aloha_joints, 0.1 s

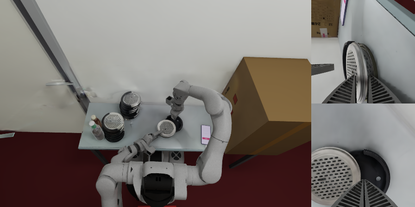R joints 46 -15 -144 -92 129 -57 6, 472 -126 83, 0 0 -100, 73 -68 0, 0. L joints 125 -1 -4 -139 79 -48 -36, 367 -23 34, 64 -66 -40, -28 29 -91, 23. Camera -152 25 1295, 53 0 -85, 4 -100 3
[2.189, -0.017, -0.062, -2.428, 1.384, -0.846, -0.625, 0.19, 0.799, -0.267, -2.522, -1.612, 2.255, -0.990, 0.097, 0.00]

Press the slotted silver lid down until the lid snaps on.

[2.201, -0.011, -0.075, -2.439, 1.370, -0.855, -0.608, 0.20, 0.799, -0.267, -2.522, -1.612, 2.255, -0.990, 0.097, 0.00]
